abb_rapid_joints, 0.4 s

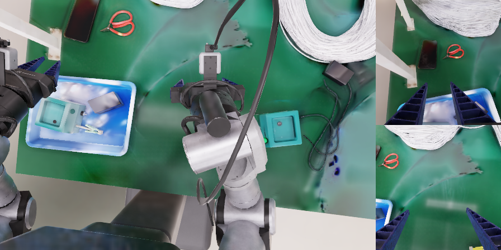R joints -26 -15 5 -129 -22 109 -69, 403 -146 180, 52 20 -83, 15 -98 -15, 103. L joints -7 18 8 -139 21 90 86, 412 246 201, 73 -10 -67, -14 -99 -1, 42. Camera 310 -166 868, -3 7 -100, 10 -99 -7
T_ROB_R: MoveAbsJ [-25.8,-15.2,4.8,-129.5,-22.2,108.8,-69.0], vmax, fine, tool0;
T_ROB_R: g_MoveTo 103.4;
T_ROB_L: MoveAbsJ [-6.9,18.4,8.2,-139.2,21.0,90.0,85.6], vmax, fine, tool0;
T_ROB_L: g_MoveTo 42.3;

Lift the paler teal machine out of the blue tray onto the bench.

T_ROB_R: MoveAbsJ [-46.0,-25.8,22.4,-105.9,-51.3,109.5,-41.5], vmax, fine, tool0;
T_ROB_L: MoveAbsJ [-3.8,27.3,12.0,-138.7,31.6,98.5,82.9], vmax, fine, tool0;
T_ROB_L: g_MoveTo 41.6;
